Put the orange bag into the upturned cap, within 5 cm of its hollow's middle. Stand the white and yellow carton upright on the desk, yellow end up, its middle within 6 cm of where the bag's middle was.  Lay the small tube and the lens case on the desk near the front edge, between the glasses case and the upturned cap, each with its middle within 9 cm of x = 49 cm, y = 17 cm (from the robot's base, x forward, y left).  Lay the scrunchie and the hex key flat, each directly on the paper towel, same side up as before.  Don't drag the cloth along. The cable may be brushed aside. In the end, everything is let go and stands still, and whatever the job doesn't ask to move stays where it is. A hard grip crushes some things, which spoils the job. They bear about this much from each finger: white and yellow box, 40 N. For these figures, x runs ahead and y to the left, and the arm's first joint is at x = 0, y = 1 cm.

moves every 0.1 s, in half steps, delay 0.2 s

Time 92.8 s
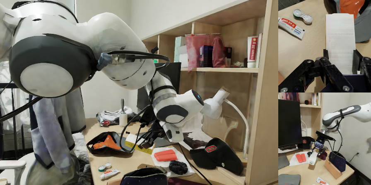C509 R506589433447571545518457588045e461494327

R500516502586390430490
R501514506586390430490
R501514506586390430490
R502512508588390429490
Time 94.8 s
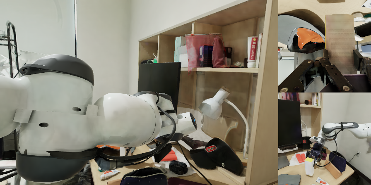C509 R488596442425548546447498415045e466525323

R509530512e499498531
R511532510e498494533
R511534510
R515532509
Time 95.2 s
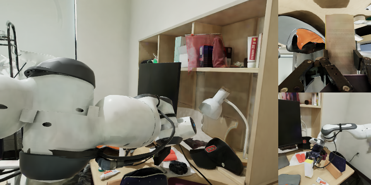C509 R487598443424545547447499415045e466526325

R515528509498500492490
R515522509498500492490
R515518509499500494490e498486525
R512516507e499486523
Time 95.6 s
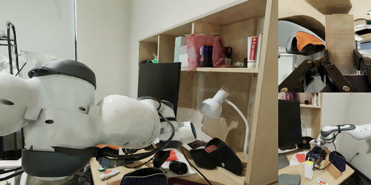C509 R488601443424545547447499415045e466526327

R512514505499500494490
R512512505498500492490
R511512503498500492490
R509512504499500494490
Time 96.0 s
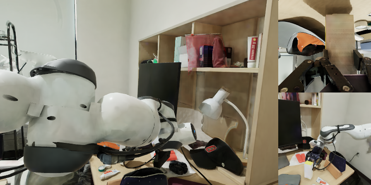C509 R488601443424545547447499415045e466526328

R508510506
R505508505
R503506505
R500504502
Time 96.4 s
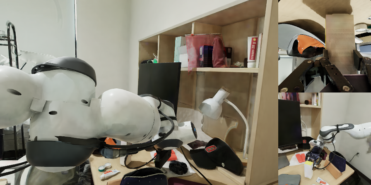C509 R489602444425547546448500415045e466525330

hold
hold
hold
hold
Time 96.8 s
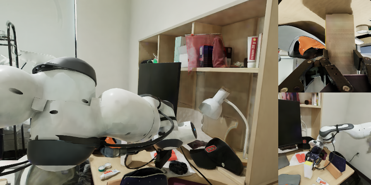C509 R489603444425547546448500415045e466525330

R498498500500502502534
R498498500500502502534
R498498500500502500533
R498500499500500500523
R510492489500500500514e499484504
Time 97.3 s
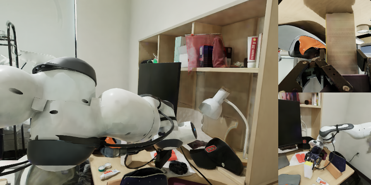C509 R490603444425547547447500415066e466524330

R524482480e499482506
R541472467
R556462460
R551438455
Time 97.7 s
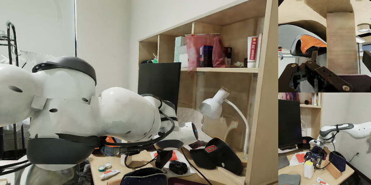C509 R492602443426546549445501416080e466523330

R544420454
R526398456
R513382460
R501410471497496503500
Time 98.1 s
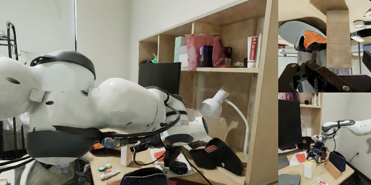C509 R500592438427547549445502416080e466519329

R490444478495496503500
R484476485493496504500
R481492490493496506500
R482496492493498506500
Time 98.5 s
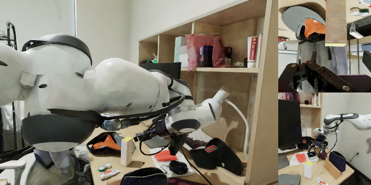C509 R502581435427548549446503416080e466514326

R485496491493498506500
R492496492495498505500
R496494493
R501496496
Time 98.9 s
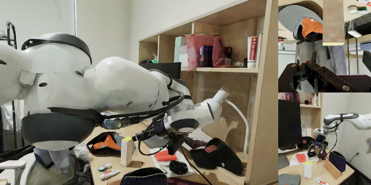C509 R500581435425547547447500415080e466513326

R503496497
R504498499
hold
hold
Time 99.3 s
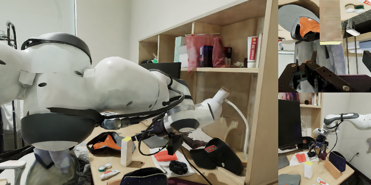C509 R499581434425547546447499415080e466513326

hold
hold
hold
hold
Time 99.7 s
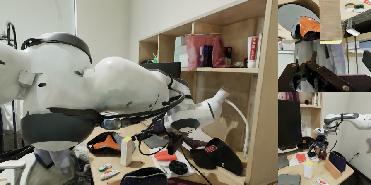C509 R500580434425546546447499415080e466513326

hold
hold
hold
hold
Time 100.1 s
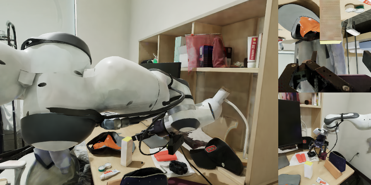C509 R500580434425547546447499415080e466513326

hold
hold
hold
hold
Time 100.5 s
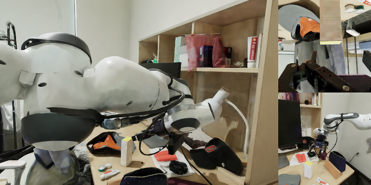C509 R500581434425547546447499415080e466513326

done
